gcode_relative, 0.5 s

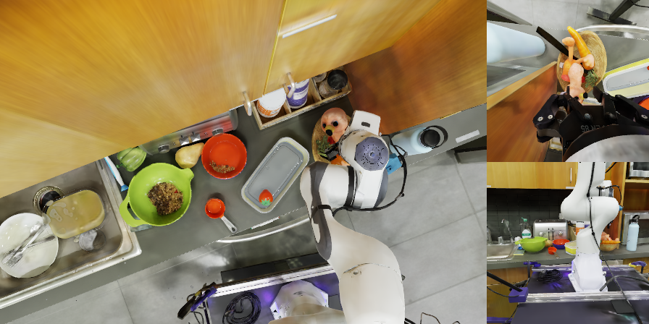R 454 -213 169, 17 -9 -98, -27 95 -14, 60. Camera 406 91 1446, 4 -1 -100, -22 -98 0

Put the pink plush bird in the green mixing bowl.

G91 G1 X-0.3 Y-0.6 Z-2.3 A0.0 B0.0 C0.3 S59.7
